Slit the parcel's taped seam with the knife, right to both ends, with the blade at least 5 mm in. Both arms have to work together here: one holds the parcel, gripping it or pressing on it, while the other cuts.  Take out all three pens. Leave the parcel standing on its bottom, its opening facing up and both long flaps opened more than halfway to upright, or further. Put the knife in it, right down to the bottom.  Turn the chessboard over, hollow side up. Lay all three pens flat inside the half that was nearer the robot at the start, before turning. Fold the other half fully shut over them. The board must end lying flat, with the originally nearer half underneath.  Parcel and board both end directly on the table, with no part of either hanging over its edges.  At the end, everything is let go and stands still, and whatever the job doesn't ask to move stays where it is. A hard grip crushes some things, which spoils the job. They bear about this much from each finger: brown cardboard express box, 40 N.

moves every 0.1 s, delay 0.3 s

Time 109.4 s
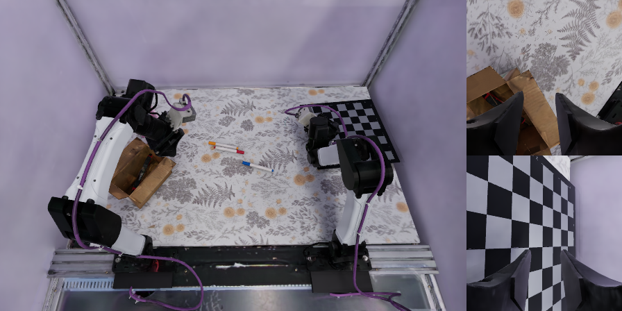C559 R588721419540533585553415507034 L451680366546586523547498412034

L543511517502510500500
L535511515501508500500
L535514514501508500505
L535514515502509500505
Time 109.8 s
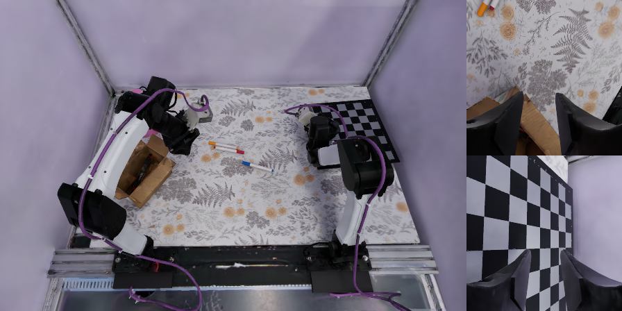C559 R588720419540532586553415507034 L462682369549586518538498407034

L544516516502511500500
L536515513502509500500
L536517513502510500500
L536518513502510500500
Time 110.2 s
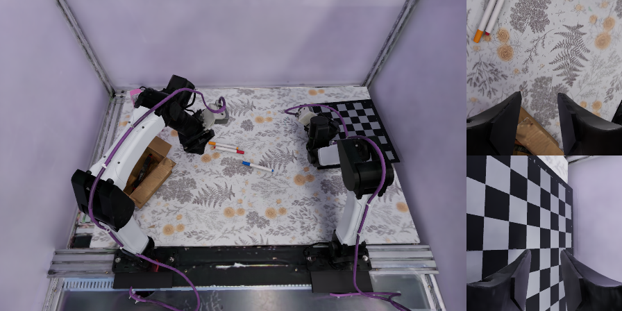C559 R588720419540532586553415507034 L472685371550586513528498404038

L544519514503513499500
L536518511502511499500
L535521510502511499500
L536520511502512499500
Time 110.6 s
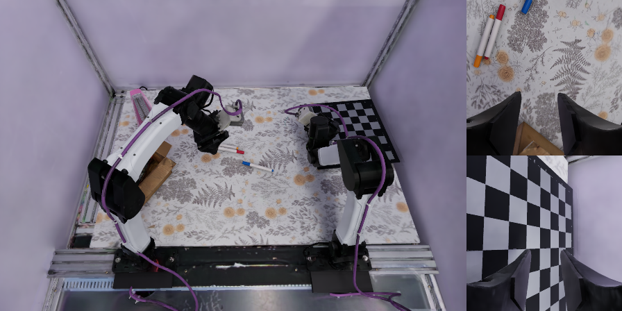C559 R588720419540532586553415507034 L484689374551586508517498402038

L545522512503515498500
L538520508502513498500
L536526506501513498500
L534527507501513497500
